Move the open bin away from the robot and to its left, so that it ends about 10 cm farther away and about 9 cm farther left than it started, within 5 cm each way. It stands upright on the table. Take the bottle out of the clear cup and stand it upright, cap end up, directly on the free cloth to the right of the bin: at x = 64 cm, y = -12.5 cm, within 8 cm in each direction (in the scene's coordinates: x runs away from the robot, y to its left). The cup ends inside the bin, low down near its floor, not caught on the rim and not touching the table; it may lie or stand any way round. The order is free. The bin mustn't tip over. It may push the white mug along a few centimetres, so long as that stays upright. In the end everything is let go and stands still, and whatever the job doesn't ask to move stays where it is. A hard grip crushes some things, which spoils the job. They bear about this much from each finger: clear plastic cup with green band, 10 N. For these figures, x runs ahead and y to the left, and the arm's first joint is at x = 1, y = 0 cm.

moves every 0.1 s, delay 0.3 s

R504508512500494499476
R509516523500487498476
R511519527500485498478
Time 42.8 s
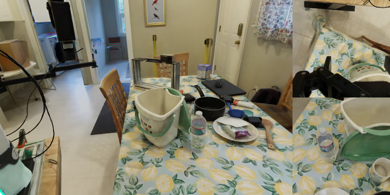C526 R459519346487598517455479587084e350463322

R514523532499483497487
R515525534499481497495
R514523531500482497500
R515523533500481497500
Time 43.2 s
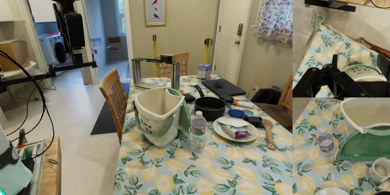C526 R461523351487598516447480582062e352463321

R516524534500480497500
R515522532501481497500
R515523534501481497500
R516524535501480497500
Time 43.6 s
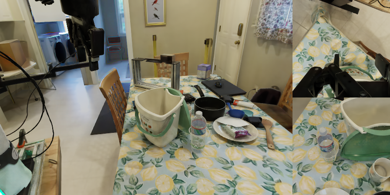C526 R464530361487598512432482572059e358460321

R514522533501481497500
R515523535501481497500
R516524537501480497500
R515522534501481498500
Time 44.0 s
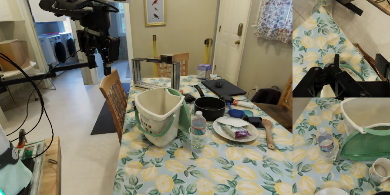C526 R468537371488599509420485558059e365458322

R515523535500481498500
R516524537500480498500
R516520535501481497500
R518521536501481497500
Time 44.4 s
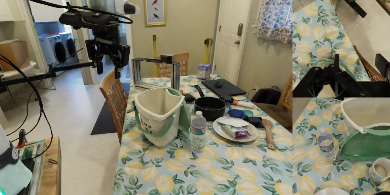C526 R472545382489599506409488539059e374455326

R519521538501480497500
R519519535501481498500
R519520537501481498500
R520521539501480498500
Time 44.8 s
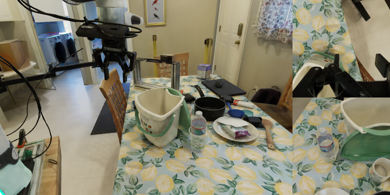C526 R475552390491600504403490524059e380454330

R519520537501482498500
R520521538500481498500
R521522540500480498500
R520520537501481498500
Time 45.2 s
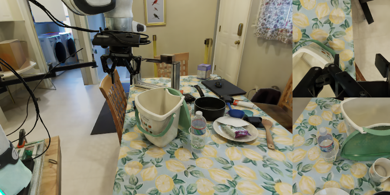C526 R479559400493600503400493505059e388453337

R520522539501481498500
R520523540501480498500
R519521538501481498500
R519524538501482498500
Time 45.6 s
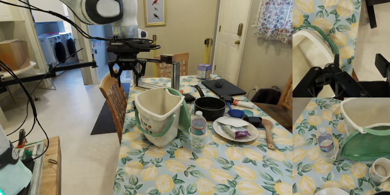C526 R483566410495600501401495487059e396453346

R518527536501483498500
R517527533501484498500
R515523528501487498500
R512521521501491499500
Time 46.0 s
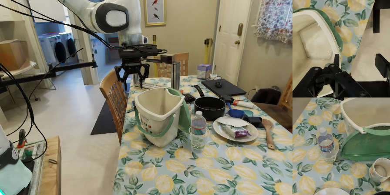C526 R487574420498600500406498467059e403455355

R510518516501493499500
R508516512502495500500
R507513511502496500500
R506511510502497500500
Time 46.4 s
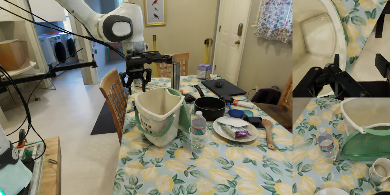C526 R489582426499600498410499457059e408458362

R506509509502497500500
R505508509502497500500
R505507509502498499500
R505507509502498499500
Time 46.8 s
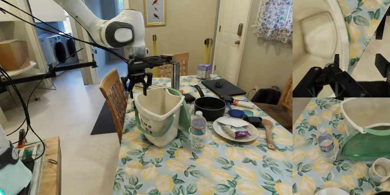C526 R490586427499600498411499455059e410459365

R505505508
R504503507
R504500506
R504499506
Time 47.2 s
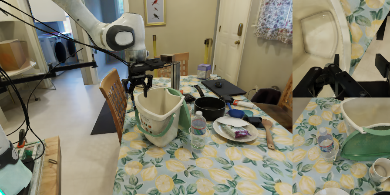C526 R490589428500600498411499454059e411460366

R504498506
R503498505
R503499504
R502500502
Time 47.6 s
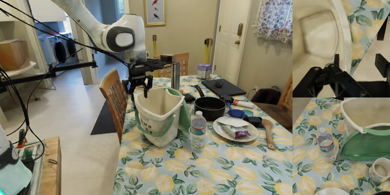C526 R490589428500600499411500454059e411460366

hold
hold
hold
hold
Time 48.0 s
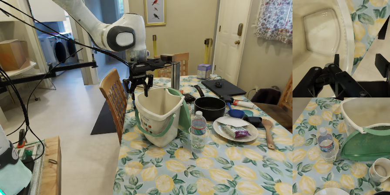C526 R491588429500600500412500453059e412461367

hold
hold
hold
hold
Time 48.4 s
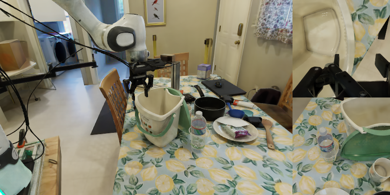C526 R491589429500600500412500453059e412461367

R499512503
R499523507
R499524506
R499528504
R500526503
R501524502
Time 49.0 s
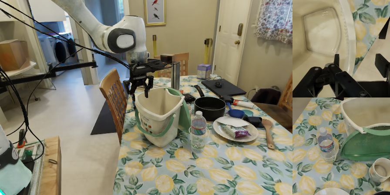C526 R491591430500600500412500453059e413462368

R501520501
R501517501
R501513501
R501511501
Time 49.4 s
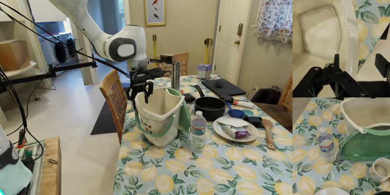C526 R491599431500600500412500453059e416464372

R501510501
R501509501
R501508501
R501507500
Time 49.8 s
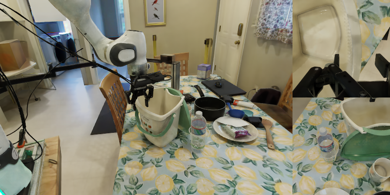C526 R491604431500600500412500453059e418466374

R501505500500499500460
R500503500500499500460
R500501501500499500460
R500501501500500500460
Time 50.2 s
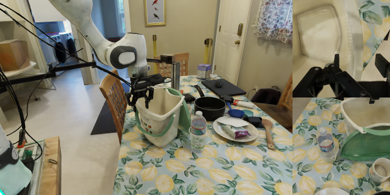C526 R491606431500600500412500453058e419467375

R500500501500500500460
R500501500500500500468
R500501500500500500477
R499501500500500501481
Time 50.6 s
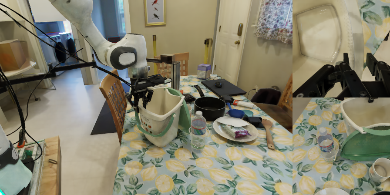C526 R491606431500600500412500453027e419467375

R499501500500500501481
R499501500500500501481
hold
hold
hold
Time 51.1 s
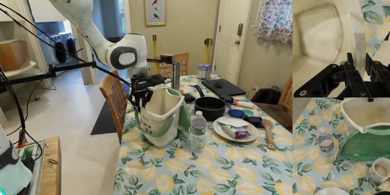C526 R491606432500600500412500453019e419467375

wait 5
R497491503501497498490
R494481507502494496490
R492468511502487496490
R490456514503481495490
R490445515502477496490
R491440512502475497490
R495442511501474497490
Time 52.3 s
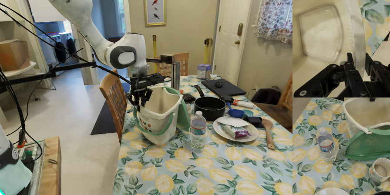C526 R490605434501600501415501447019e418466374

R501446511500474498490
R513458514500474498490
R523469516499474498490
R534481520499474498490
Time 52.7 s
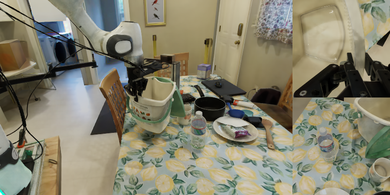C526 R488593440501600504431504428019e414463371

R541490523499474498490
R535495519499481498490
R532502518499485498490
R528505516499488499490
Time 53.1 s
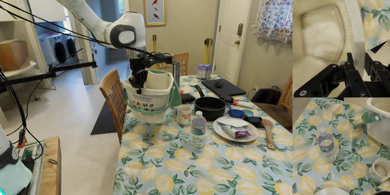C526 R493586444501600505453505412019e415464371

R525505515499489499490
R521501513499491499490
R517500510499494499490
R513499508499496499490
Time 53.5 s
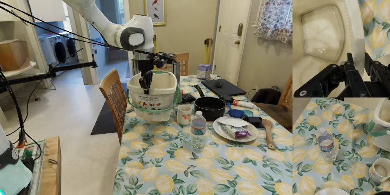C526 R501590449501600505467505406019e421469375

R510498506
R509497505
R508496504
R508495504
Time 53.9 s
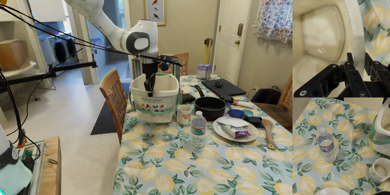C526 R505595451500600505473505404019e426473379

R509495504
R508494504
R508491504
R507489504501498497490
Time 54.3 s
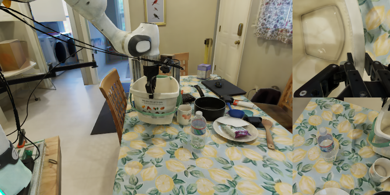C526 R505598451499600504473504404019e427475380

R506487504501498497490
R506487504501499497490
R506487504
R505488503
